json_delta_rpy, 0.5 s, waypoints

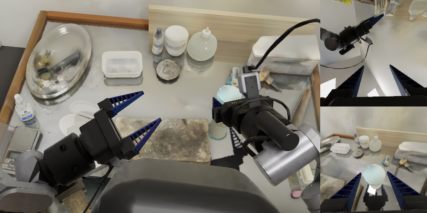R 533 -153 95, 82 31 -49, 35 -93 0, 80. L 399 39 216, 55 -79 26, 84 53 -14, 81. Camera 2 -4 851, 54 2 -84, 9 -100 3

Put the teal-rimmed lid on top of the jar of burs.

{"right": {"position": {"x": -26.2, "y": -10.1, "z": 33.1}, "rotation": {"roll": 0.1, "pitch": -0.3, "yaw": 0.0}, "grip": 0.78}, "left": {"position": {"x": 0.1, "y": -0.1, "z": 0.2}, "rotation": {"roll": 0.1, "pitch": -0.1, "yaw": 0.1}}}
